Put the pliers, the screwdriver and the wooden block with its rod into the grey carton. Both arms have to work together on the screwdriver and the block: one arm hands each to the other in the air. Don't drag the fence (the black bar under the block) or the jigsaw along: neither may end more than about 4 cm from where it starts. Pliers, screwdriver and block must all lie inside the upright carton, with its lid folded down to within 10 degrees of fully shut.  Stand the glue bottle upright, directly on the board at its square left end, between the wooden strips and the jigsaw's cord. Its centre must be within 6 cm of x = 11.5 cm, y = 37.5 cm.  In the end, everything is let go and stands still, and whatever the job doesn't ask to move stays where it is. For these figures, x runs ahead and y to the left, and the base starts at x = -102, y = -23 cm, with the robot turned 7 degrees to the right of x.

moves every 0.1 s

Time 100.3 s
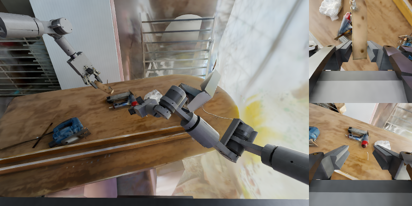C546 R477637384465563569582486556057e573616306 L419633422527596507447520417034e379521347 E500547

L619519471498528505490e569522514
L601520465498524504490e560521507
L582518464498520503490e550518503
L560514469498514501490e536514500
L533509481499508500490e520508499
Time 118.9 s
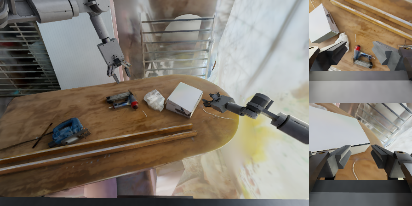C546 R593658421483552584580458542048e667608301 L459610407522597495420515442061e403515347 E500547

hold
hold
R494512493e494509495
R480537477e483525484
R469553462e475535476
R474541466e479527479
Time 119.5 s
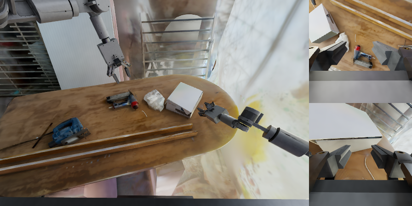C546 R583672410483552584580458543048e662616295 L459610407522597495420515442061e403515347 E500547

R488518484e490512490
R497504497
hold
hold
hold
R497500509e494501506
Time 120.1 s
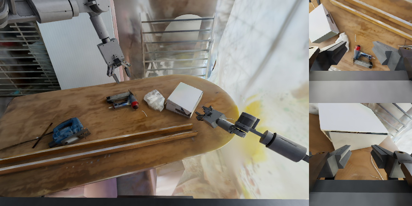C546 R582676408483552583580458543048e659619293 L459610407522597495420515442061e403515347 E500547

R490500524e484501517
R488499527e483500519
R493498514e491500511
R498499502
hold
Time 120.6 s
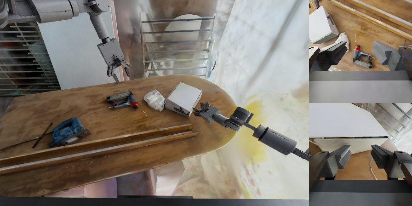C546 R579675416483552584580458542048e654619298 L459610407522597495420515442061e403515347 E500547

hold
hold
R498501504e496501503
R495501512e491500508
R495500514e491500509
R497499507e495500505
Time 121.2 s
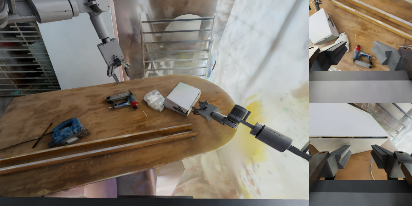C546 R578675420483552584580458542048e652619301 L459610407522597495420515442061e403515347 E500547

hold
hold
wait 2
R501490495
R502480489
R504472484
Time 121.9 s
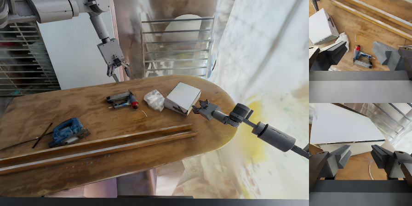C546 R577669417483552584580458543048e655618300 L459610407522597495420515442061e403515347 E500547

R505467481
R506464480
R506465479
R505471483
R503476486
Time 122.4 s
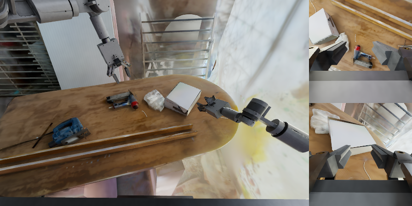C546 R579651407483552584580458543048e662613299 L459610407522597495420515442061e403515347 E500547

R502488493
R501498499
hold
hold
hold
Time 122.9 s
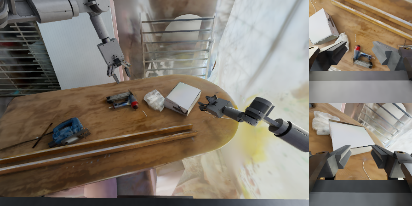C546 R580649406483552584580458542048e663612299 L459610407522597495420515442061e403515347 E500547

hold
hold
hold
hold
hold
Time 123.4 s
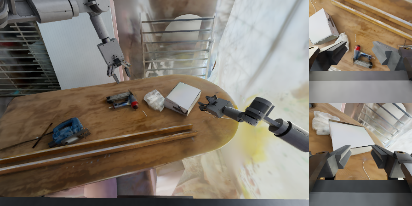C546 R580649406483552584580458542048e663612299 L459610407522597495420515442061e403515347 E500547

hold
hold
hold
hold
hold
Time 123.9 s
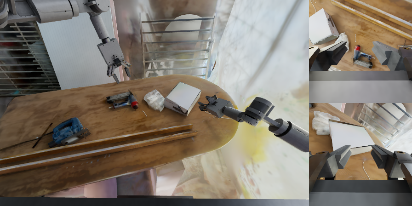C546 R580649406483552584580458542048e663612299 L459610407522597495420515442061e403515347 E500547

done
